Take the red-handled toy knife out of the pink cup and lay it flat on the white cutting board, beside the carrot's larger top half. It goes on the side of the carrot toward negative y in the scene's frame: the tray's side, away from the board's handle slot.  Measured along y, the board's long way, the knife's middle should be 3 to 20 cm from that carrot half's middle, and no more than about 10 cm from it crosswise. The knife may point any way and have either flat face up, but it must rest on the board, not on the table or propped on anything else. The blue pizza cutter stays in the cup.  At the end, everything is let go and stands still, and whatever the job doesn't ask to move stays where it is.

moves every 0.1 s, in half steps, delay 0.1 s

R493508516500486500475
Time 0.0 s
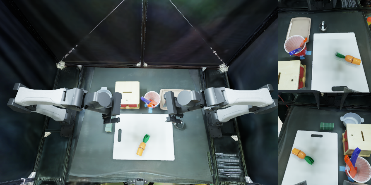C568 R532697303427568495493500600074 L476700304571570497495501400074

R485514529502474500475
R479524542502458498487
R475534543502446498508
R470546536499436496500
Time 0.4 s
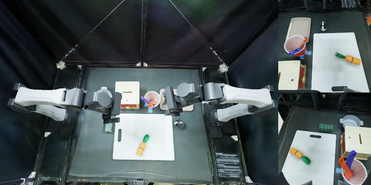C568 R531697310427567490486499599050 L476700304571570497495501400074

R471550532499432496500
R475550529498430498500
R481548528498430498500
R489554526496430499500
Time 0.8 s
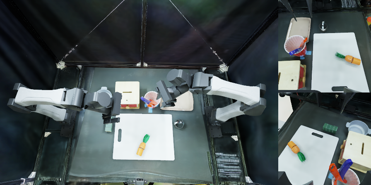C568 R525701319431567472461498592047 L476700304571570497495501400074

R493558526495430497500
R504550509493446495500
R507548505493452493500
R511544502491456494500
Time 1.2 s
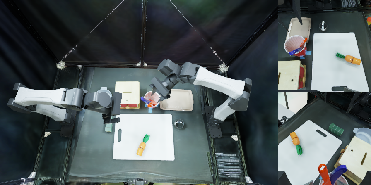C568 R522706326439566456438495579047 L476700304571570497495501400074

R506542509491458496500
R510544508491468494500
R516544501490472492500
R516538497490476492500
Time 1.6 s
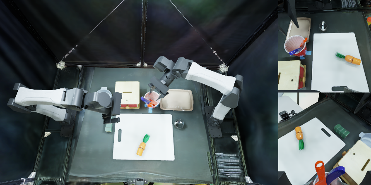C568 R520709329446566447426493567047 L476700304571570497495501400074

R510534500488478492500
R509536502488480492500
R511538502488482490500
R513538502488482490500
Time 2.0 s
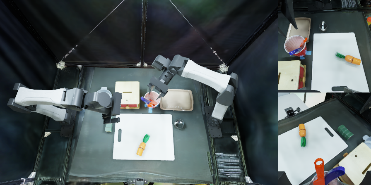C568 R520711331450565443421492560047 L476700304571570497495501400074

R512534500488484490500
R512530498488490490500
R513526494488494490500
R515524491488496490500
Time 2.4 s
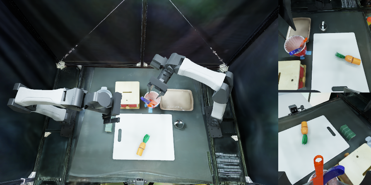C568 R520713332454565440417491555047 L476700304571570497495501400074

R513524492488498490500
R511524492488498490500
R511524494488498490500
R511524494490498490500
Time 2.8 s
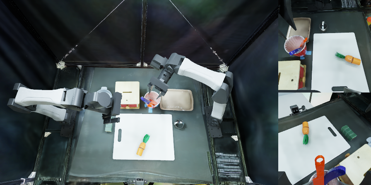C568 R520713332455565439416492554047 L476700304571570497495501400074

R508518497492500491500
R506508497495500497500
hold
hold
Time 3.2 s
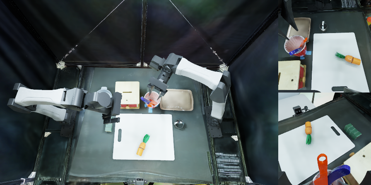C568 R521715331457564436416498554047 L476700304571570497495501400074

hold
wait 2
R493516485500494500500
R487528476500490500500
R482534469502486500500
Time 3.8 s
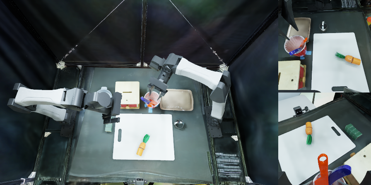C568 R522716331458563435416499554047 L476700304571570497495501400074

R477530474503488504500
R473528476503488506500
R472526483503490506500
R473524487503492506500
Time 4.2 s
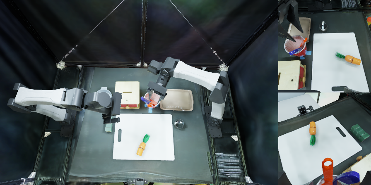C568 R521720327462563433413501549047 L476700304571570497495501400074

R473524487503492506500
R475522486503494506500
R475522486503494506500
R475522484503494506500
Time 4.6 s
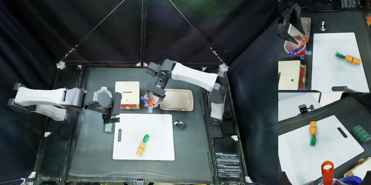C568 R520722325464563432412500547047 L476700304571570497495501400074

R477518488503494506500
R480514491503496506500
R481512495
R483512497
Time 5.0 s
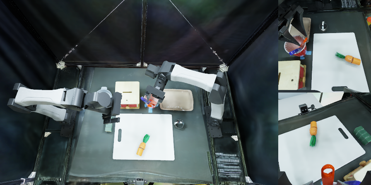C568 R519723324464563431411500546047 L476700304571570497495501400074

R483510497
R485508497
R487508496
R491506498
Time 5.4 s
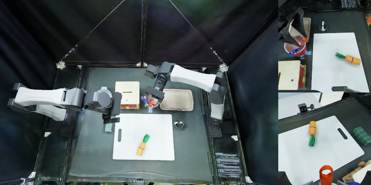C568 R518724324464563432411498545047 L476700304571570497495501400074

R496504499
hold
hold
hold
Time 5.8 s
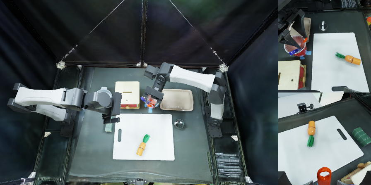C568 R517725323464563432410496544047 L476700304571570497495501400074

hold
R502500500500500498460
R502500500500500498460
R502500500500500498467
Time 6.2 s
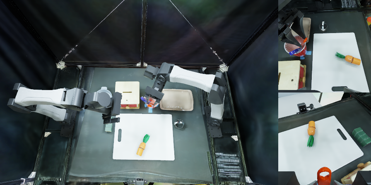C568 R517725323464563432410496544034 L476700304571570497495501400074

R502500500500500498481
R502500500500500498481
R502500500500500498481
R499482494508498499490
R498466488516498497490
R495442472528494497490
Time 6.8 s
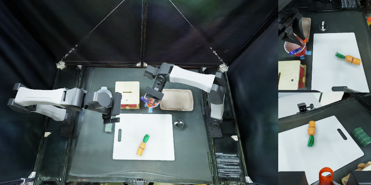C568 R517725323464564432410497544020 L476700304571570497495501400074

R495424460538494495490
R502418445546494494490
R511422439552494493490
R525438438553498490490
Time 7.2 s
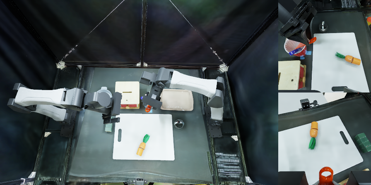C568 R514717314471575441407493536020 L476700304571570497495501400074

R536448443555500490490
R539456468546506494490
R544464472542508494490
R545468467538508497490
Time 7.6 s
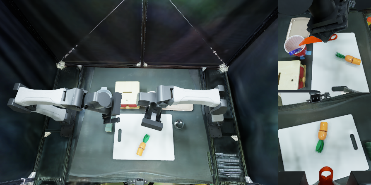C568 R516716299482589457404493526020 L476700304571570497495501400074

R546472461540506497490
R546490453536504497490
R547508455533504494490
R543522466533504494490
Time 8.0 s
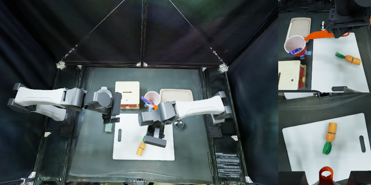C568 R521718288488595472402494521020 L476700304571570497495501400074

R524506485525506502490
R514518487523506504490
R509532482521504504490
R507550474521502502490
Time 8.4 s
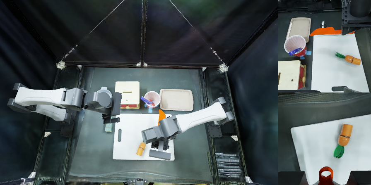C568 R527723281495599483402498518020 L476700304571570497495501400074

R500536478515502505490
R494546477515502505490
R492558479515502503490
R496574476516500501490
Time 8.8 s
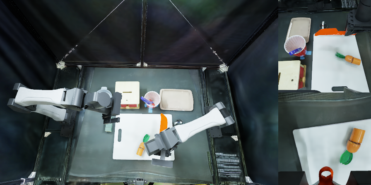C568 R531731276498600491401500515020 L476700304571570497495501400074

R495560483514500501490
R493560483513500504490
R489556486512500508490
R490560488514500508490
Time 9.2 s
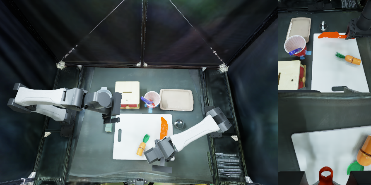C568 R533742272503600498401503512020 L476700304571570497495501400074

R492560487513498506490
R486538492509500506490
R486528499506500509490
R484522503506502509490
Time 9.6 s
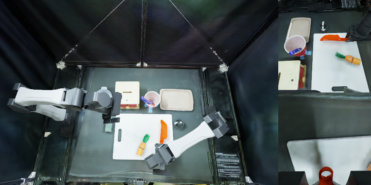C568 R534751269505600503401504510020 L476700304571570497495501400074

R487524504506502509490
R488524502507502507490
R490524502507500507490
R490520502505500507490
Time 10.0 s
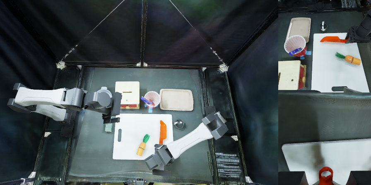C568 R533754269504600505401504510020 L476700304571570497495501400074

R491518504505500507490
R491518504505502507490
R489516504505502507490
R491512504505502505490
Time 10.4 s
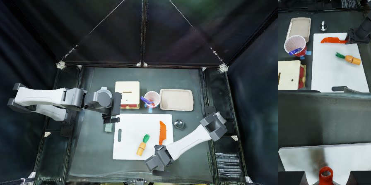C568 R533757269504600506400503509020 L476700304571570497495501400074

R491506506503502506490
R491502506503502506490
R491500504503502508490
R491500506503502508490
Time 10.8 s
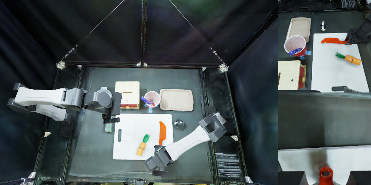C568 R533758269504600507400504509020 L476700304571570497495501400074

R493500505503502506490
R494498503
R496496501
R496496499
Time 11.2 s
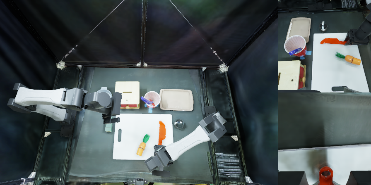C568 R532759269502600508400501510020 L476700304571570497495501400074

R498496498
R500496498
R500496498
R500496498
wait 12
R498496500498500500529
R498498500498500500529
R498496500498500500528
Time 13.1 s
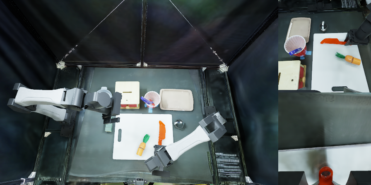C568 R532759269502600509400501510031 L476700304571570497495501400074

R500498500498500500507
hold
hold
hold
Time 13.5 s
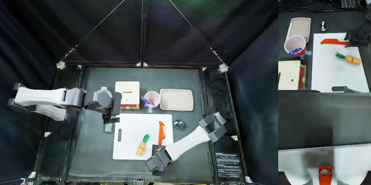C568 R532759269502600509400501510049 L476700304571570497495501400074

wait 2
R500472500
R502448502
R511416504
R522390508
R540388517502500498500
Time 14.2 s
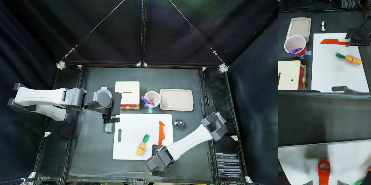C568 R532753269499600507401499510049 L476700304571570497495501400074

R556398526505500495500
R551438523507500493500
R538470518506500491500
R526496509506500491500
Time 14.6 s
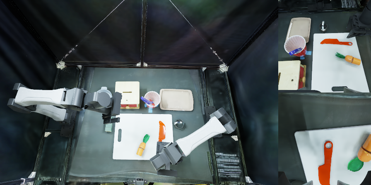C568 R536738271497600506401497509049 L476700304571570497495501400074

R518504507506502491500
R515504505505502493500
R515504505505502493500
R511504504503500495500
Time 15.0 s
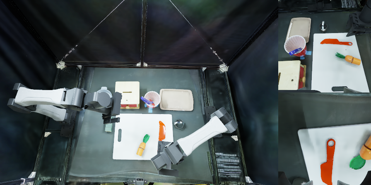C568 R538737272499600507400498510049 L476700304571570497495501400074

R509504502
R504506501
R502506502
R502506502
R502506502
R502506502
R502506502
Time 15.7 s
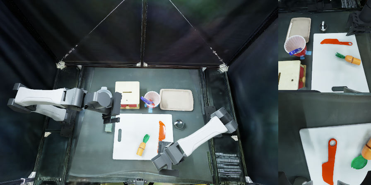C568 R538737272500600508400499510049 L476700304571570497495501400074

R500504502
hold
hold
hold
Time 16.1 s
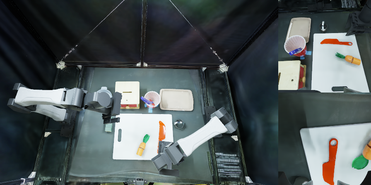C568 R539737272500600508400500510049 L476700304571570497495501400074

hold
hold
hold
hold
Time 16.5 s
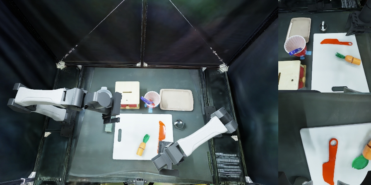C568 R539737272500600508400500510049 L476700304571570497495501400074

hold
hold
hold
hold
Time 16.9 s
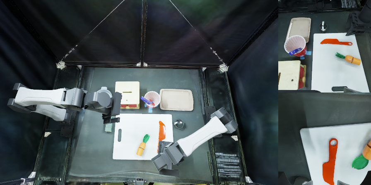C568 R539737272500600508400500510049 L476700304571570497495501400074

hold
hold
